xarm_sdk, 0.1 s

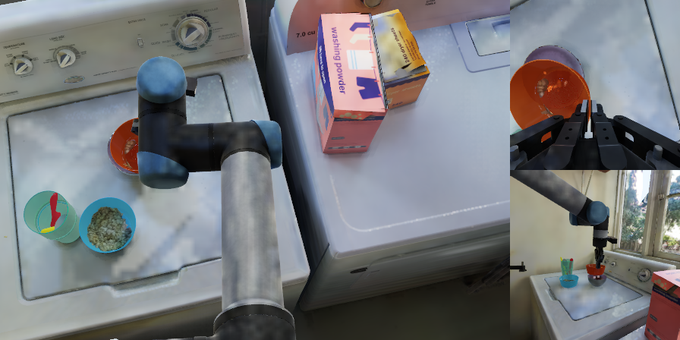R 648 70 170, 7 10 -99, -33 -94 -12, 3. Camera 151 -12 1274, 35 -7 -94, -19 -98 0
arm.set_servo_cartesian([648.3, 70.3, 170.4, -173.1, -1.7, -19.8])
arm.set_gripper_position(33)

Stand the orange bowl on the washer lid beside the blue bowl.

arm.set_servo_cartesian([598.1, 35.2, 162.9, -171.0, -1.1, -19.9])
arm.set_gripper_position(0)
